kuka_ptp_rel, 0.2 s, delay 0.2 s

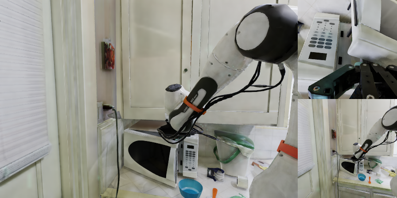R joints -27 0 15 -132 -37 155 60, 591 -147 247, 35 -34 -87, 67 75 -2, 0. Camera -64 418 568, 85 -52 -11, -52 -85 1

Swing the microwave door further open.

PTP_REL {A1 1.95, A2 -1.79, A3 1.07, A4 -1.57, A5 1.92, A6 -0.92, A7 -0.36}
GRIP(0.0)
